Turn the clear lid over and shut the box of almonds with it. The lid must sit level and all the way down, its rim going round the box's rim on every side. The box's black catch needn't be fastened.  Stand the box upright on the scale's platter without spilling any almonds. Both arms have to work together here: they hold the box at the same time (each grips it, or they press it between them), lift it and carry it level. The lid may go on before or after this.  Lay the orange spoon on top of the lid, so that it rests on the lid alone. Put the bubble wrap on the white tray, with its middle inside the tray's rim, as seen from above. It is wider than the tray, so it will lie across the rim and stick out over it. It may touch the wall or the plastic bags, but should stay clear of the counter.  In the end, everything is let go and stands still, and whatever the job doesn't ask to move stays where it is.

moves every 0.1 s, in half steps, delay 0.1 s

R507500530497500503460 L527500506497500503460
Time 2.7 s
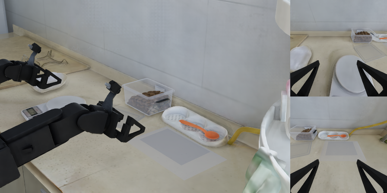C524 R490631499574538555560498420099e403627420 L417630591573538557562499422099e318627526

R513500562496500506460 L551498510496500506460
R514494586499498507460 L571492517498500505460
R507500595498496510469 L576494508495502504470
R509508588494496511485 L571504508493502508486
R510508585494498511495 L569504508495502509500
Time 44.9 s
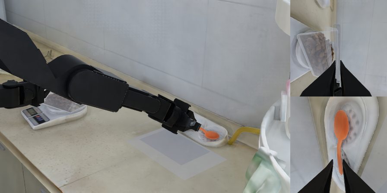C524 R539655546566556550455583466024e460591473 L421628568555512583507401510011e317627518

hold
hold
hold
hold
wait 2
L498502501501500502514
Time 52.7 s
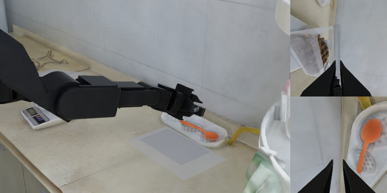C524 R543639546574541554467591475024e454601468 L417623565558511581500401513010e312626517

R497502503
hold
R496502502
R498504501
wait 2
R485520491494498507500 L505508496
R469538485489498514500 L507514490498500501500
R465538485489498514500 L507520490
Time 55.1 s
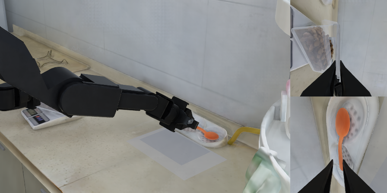C524 R537653545565557550454582466024e455599470 L420628561557513581505401512010e314627517

R503506492 L497502503
R503504492 L497502503
R499508494 L497502503
R501504497 L497502503
R503502497 L497502503
R500504496
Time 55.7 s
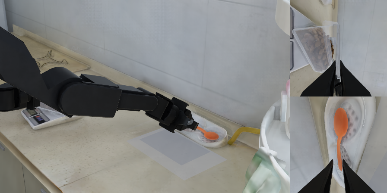C524 R536654545565558550453582466024e455599470 L419628561557513581506401512010e314627517

R503500497
R505496498
R505498496
R503500497
hold
hold
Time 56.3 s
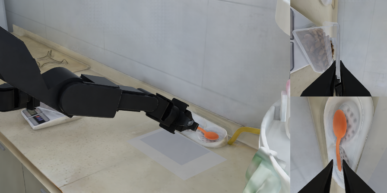C524 R537655544565558549454581465024e455598470 L419628562557513581506401511010e314627518

hold
R502502504 L500500500500500500514
R505502506 L500500500500500500506
R507504506 L499494498504500498500
R506504504 L498488496507500497500
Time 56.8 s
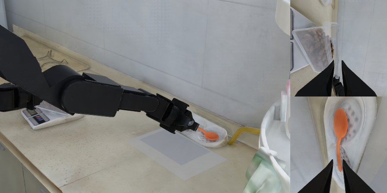C524 R537654546565557550454582465024e456596471 L419628562557512581505401511016e314627518

R504508500 L495490489
R502510499 L492498482
R502508499 L488500477
R502504499 L484502474
R501504497 L483504477
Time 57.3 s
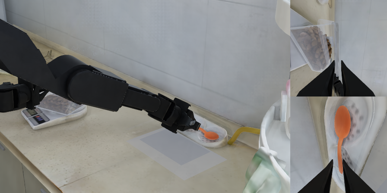C524 R538655546565558550454582465024e460591473 L419627560558509581505400507016e313627518

L485500481
L487496482
R503498501 L486498478
R503498501e513476510 L485500476
L487498480
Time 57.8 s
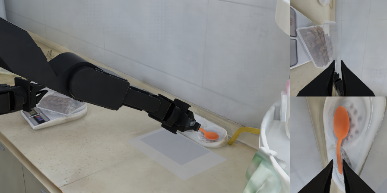C524 R538655547564558550451581468024e461590474 L417627556558509581505400507016e311626516

R501502497494496496500 L489500485
R499504498 L491498489
L491498491
L493498490
R502496504 L493500490
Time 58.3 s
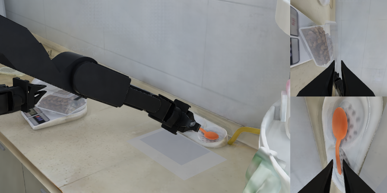C524 R538656546564559549453581465024e462587474 L417627556558509581505400508016e310626515

R502496504 L493500490
L495500494
Re495508498 L498498496
R496504502e495510498
R496502502e495510498
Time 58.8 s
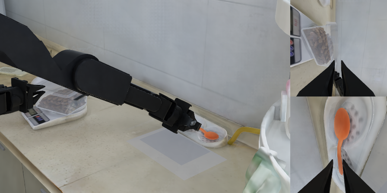C524 R539656546565558549457581461024e463586475 L416627555558509581505400508016e309626515

R497502503507506506500
hold
hold
hold
hold
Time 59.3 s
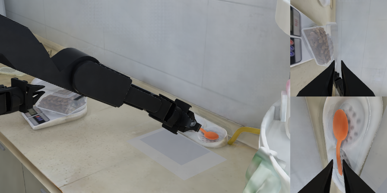C524 R539656545565558549454581465024e462587475 L416627555558510581506400508016e309626515

hold
hold
hold
hold
R500500500500500500495 L499522503486494508500
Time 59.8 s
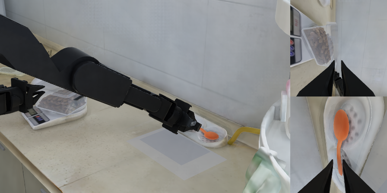C524 R539656545565558549454581465024e462587475 L416627555558509581506400508016e310626514

R498500501500500500495 L495542504474490516500
R498500501500500500495 L496546506468486517500
R499500503500500500495 L493544514470486516500
R501498502502498499495 L503532523478488510500
R501498502500498500495 L510516533485490507500
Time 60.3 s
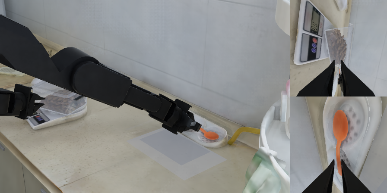C524 R539656545565558549453581465016e462587475 L414638554549535580519406529016e313626509

R500500500500500500495 L519506538492494501500e530508537
R500500500500500500495 L522492540e526508548
R500500500500500500495 L523494536
R500502500500500500495 L514504531
R500500500500500500495 L513504529
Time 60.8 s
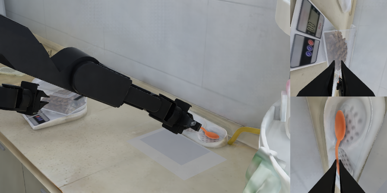C524 R539656546565558549454581465003e462587475 L417639559546540580518408535016e318628513

L510502533
L508500532e508502538
R497504499 L508502532e508500542
R497504499 L510498533
R497504499499500503508 L514498527
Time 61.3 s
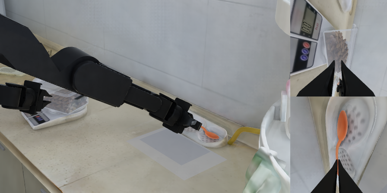C524 R539655546565557550454582465002e462587475 L419639563546540580519408535016e320628516

R497506499 L512498521
R497504499 L506498519
R499504498 L505500515
L505500515
L505500515
L505500515
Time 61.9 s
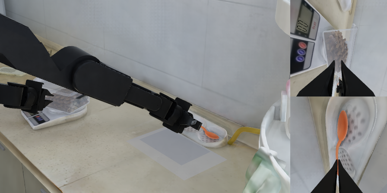C524 R539655546565558549454581465002e463586475 L420639564546540579519408535016e320628518

L502498514
L500498511
L499500507
L500500504
hold
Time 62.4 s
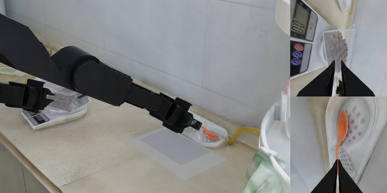C524 R539655546565558549454581465002e462587474 L420639565546539580519408535016e320628519

hold
R509480505503500497504 L486492484504500498510
R516460512506500493500 L475482468507500497510
R515444515507500490500e471548484 L469478461507502497507
R513436520510498487500 L473478455503504497500
R497428528508492488500 L481452473505504496500
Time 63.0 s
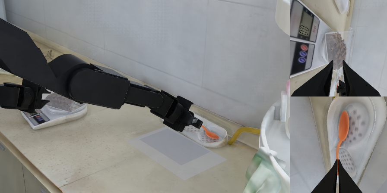C524 R540653545565558549453581465002e458593472 L416637562546536581517407531025e317627518

R482428528505488491500 L488434479506506495500
R452402535508482488500 L488414488507506492500
R424400530502476490500 L487406490506508495500
R420398531506476489500 L487420501504504494500
R427394533507478486500 L490436511502502490500
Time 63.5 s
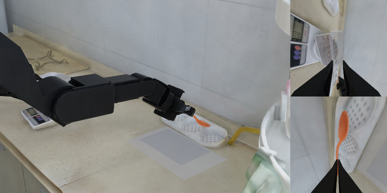C524 R529643548557561555455579459001e451603467 L413623561549532581519405526025e315627519

R437402530507480486500 L491454515501500493500
R460430524506486489500 L489466516
R454446520504486489500 L490476522498498496500
R437456517501484493500 L484482533497496499500
R424452521503480492500 L477476546499492498500
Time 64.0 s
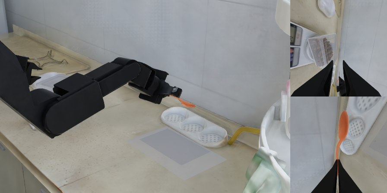C524 R516631551550559563462580454001e445609464 L411616566549532581517405528025e316627521

R447454519505486491500 L484480529
R445456520504486489500 L482484539499494498500
R432462519502484490500 L475490553494494501500
R416466522502480490500 L469484573496490500500e510502507
R440470518503486492500 L476482550501492497500e510502498
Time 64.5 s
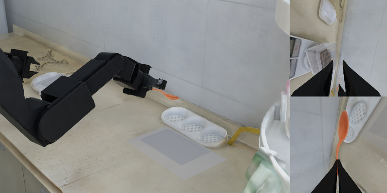C524 R501626553544559568470581449001e441613462 L406616577544537582517407533025e316627524

R441466520503486492500 L477488546497490499500
R429468518503484492500 L475494551494492501500
R411470522505480491500 L472486570495488498500
R436474518503486492500 L481492546498492501500e525504498
R437470517503486492500 L479494547498492501500e527504497
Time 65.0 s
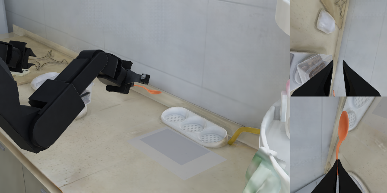C524 R485624556537559572478580445001e437616460 L400613593539539584516408536025e319627528

R429468518503484492500e497504493 L474504553492490501500
R413468521505480491500e494506492 L478500563489490500500
R434476514504484494500 L485500544494492501500e533504505
R440478507503486492500 L483502545496492502500e532502503
R431474511503482492500 L475510553493490503500
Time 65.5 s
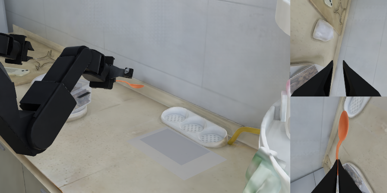C524 R472621559531558575486581443001e435617459 L393612606532544584516410541025e325627532

R414474514503480492500 L478510564490488502500
R441476509503486492500 L485508546494492501500
R439476510504486494500 L492520545495494502500
R427474513504484494500 L494536551493492503500e523498516
R411472516504480494500 L496540565491490504500e532496523
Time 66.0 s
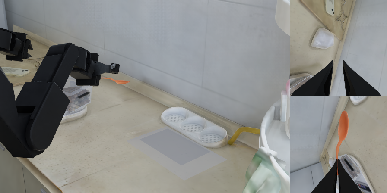C524 R457620561524559577495580440001e434617459 L390616619526549583514413547025e329626537

R430474516504484494500 L497528543493492503500
R438476519506488495500 L508542532493494503500
R436482520505490496500 L508552538493492503500
R421484524503486497500 L514566546491494504500
R439482521505488496500e494498516 L508546532494496505500
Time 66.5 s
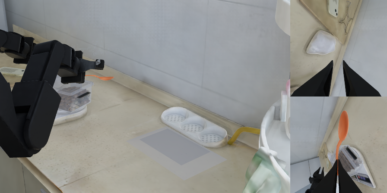C524 R445619564518559578502580439001e431618461 L392624630521553582510415552025e334625541

R453482521505492496500 L506552528494496507500
R448488525504494498500 L515556533495494504500
R440492531505494498500 L519570538491494504500
R431498542504494500500 L515574528492496506500
R436516537 L508572518494498507500
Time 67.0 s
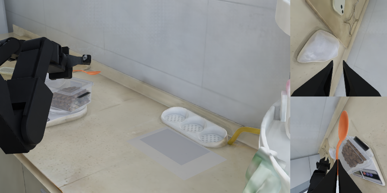C524 R434617570517557580505581441001e427618466 L395636639516557581508418556025e338624546

R453514528e485498520 L502554504496500506500
R459508525e492496517 L505540496e507502492
R464506523 L507530497e507504490
R479502516e499496512 L509526491e505502491
R479494512e510494507 L505516491e504502494
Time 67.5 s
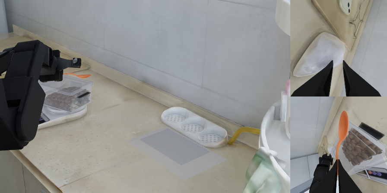C524 R426622576516559579504580440001e423618471 L395645642514558580509419557025e339623547

R480496513503496497500 L506514493
R481496517502496495500 L506520493
R481500511 L505528491
R486494508 L505528491
R490488507 L506528489
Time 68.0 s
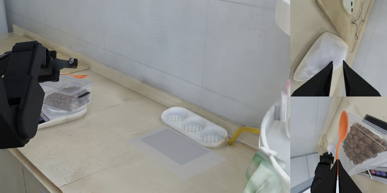C524 R423623578515559579505580440001e423617472 L395647643514557581508418556025e339623547

R492488506e517492503 L505532487
R490488507e521492502 L504538485495504504500
R494490505 L502542484494504505500
R505498496 L501542482494502505500
R500500496 L500542480492502506500
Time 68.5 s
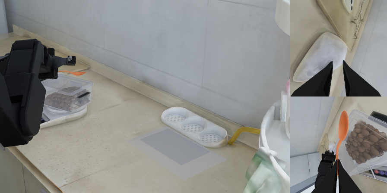C524 R421621579515558580506580441001e424616473 L396648644515556582506417555025e339623547

L499540478492502506500
L499536478493502508500
L499536478494502507500
L499536478494504505500
L498532481494502505500
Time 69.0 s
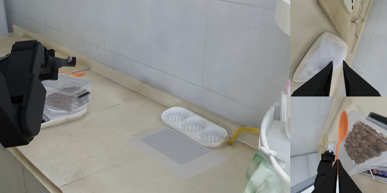C524 R422622578515558580506580440001e425616473 L396649644515556582507417556025e339623547

R501496502 L496528482494502505500
R501496502 L499524483495502504500
L498518486
L499518487
L499518487
L499516487
L499518487
L499516487
L499518487
L499516487
L499516487
L499516487
L499516487
R500512500500498500500 L499486494502502499500
R503524501500496500500 L501458497506500499500
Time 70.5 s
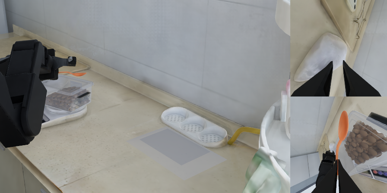C524 R422621579515557581507581441001e426616473 L396650644515557581509418557025e339623547

R505538498496494502500 L501444502510500498500
R507546497494496501500 L508432507513500494500
R507544497 L510432509513500494500
R504538498e515498493 L512434508514500492500
R501528497e515496495 L512444503512500492500
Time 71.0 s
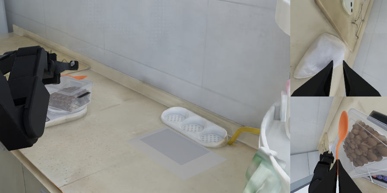C524 R422625579512556582508582443001e428616470 L394647642513557581511418556025e338624546

R507524497 L509452496510500493500
R508514499 L508462479508500494500
R502512499 L507466466506500493500
R502512499 L506474449504500494500
R503512501 L503472444504498494500
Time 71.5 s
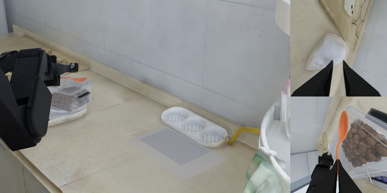C524 R422627579511557582509581442001e430615470 L393648634513559580512419558025e337625540

R502510499e513494501 L503472448506498493500
R500508500e515492500 L507464473507498490500
R504506498 L507462482507498492500
R505506498 L506458484507498492500
R504506498 L505466478507500492500
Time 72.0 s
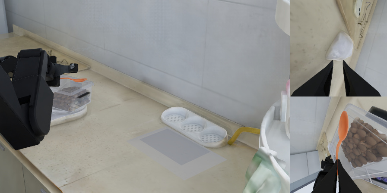C524 R422627579511557581509581442001e431615470 L392650624512561579511421560025e335627532

R504506498 L505468482507500492500
R503506497 L507466490508498494500
R503504497e518492496 L509462496508498494500
R503504497e519492498 L511462495507500492500
R504504498 L507462497507498492500
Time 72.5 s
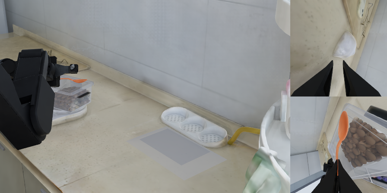C524 R422628579511557581508581442001e432614470 L391651619511562578511421561025e334628527

L506464495507498492500
R494500501 L510464498507500492500e492500501
R494500501 L508462503507500492500e491500509
R496500500 L509462511510500493500
R494500501 L505456520512498492500
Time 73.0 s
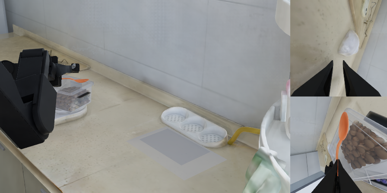C524 R423628579513557581509581442001e434614470 L392653614511563577511422562025e333628524

R496500502 L506458519510500493500
L504458518508500494500
L505458520510498493500
L506464517508498494500
L505478511
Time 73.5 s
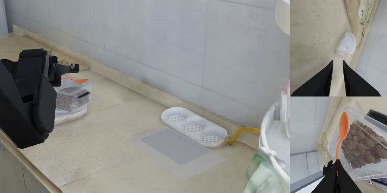C524 R423628579512557581509581442001e434613470 L392650615512561578510421560025e333628525

L504484509
L506488508
L504490505
L503496503
hold
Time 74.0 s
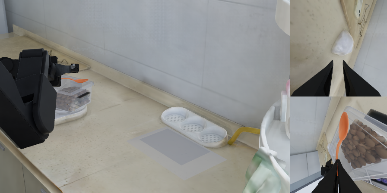C524 R423628579512557581509581442001e434613470 L392647617512559580509420559025e333628525

hold
hold
hold
R500500500500500500514 L495520504
R500500500500500500513 L493540510500502500500
R498492490500500500509 L487556510
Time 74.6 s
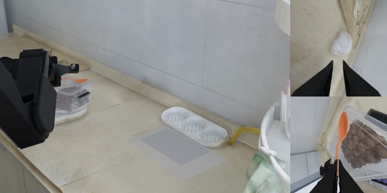C524 R422628579512558581509580441008e434613470 L393647618513558581507418557025e333628526

R499480483 L482564508496502506500
R498474475 L486552508496502506500
R498466470 L488544508496502506500
R491448465507500501500 L493530510
R493434466510500502500e506504480 L496524511
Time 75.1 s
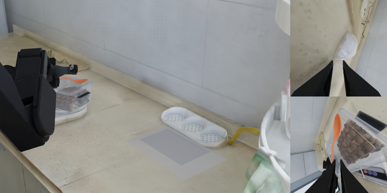C524 R422628573512561578510578438012e435614468 L391656621514558580508419558025e331628529

R497436479512500501500e507502486 L498514510
R503444481511502500500 L501508513
R503448481509502500500 L499508512
R501450482509502500500 L499508512
R500456485509502500500 L496506511
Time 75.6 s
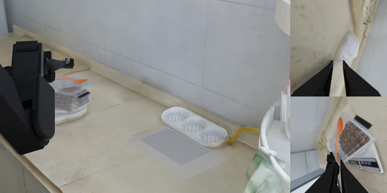C524 R420620567511560579510578439012e435615465 L392657624514558580509419558025e332628531

R499462487507502501500 L498506510
R500466491507502501500 L497506508
R501470497509502500500 L498506510
R500476500507502501500 L499506513
R500480500507502501500 L498506516
